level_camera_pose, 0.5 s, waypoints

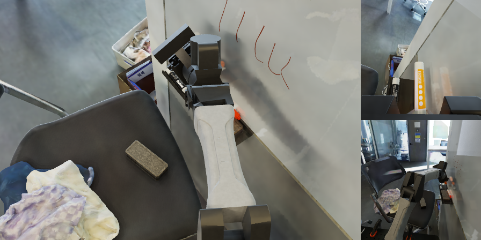R 40 630 505, -22 49 84, 77 -44 46, 16. Camera 829, 0 87 49, 100 0 0
R510658376478549584577456546016

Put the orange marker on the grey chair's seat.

R482660371464550579578469555000
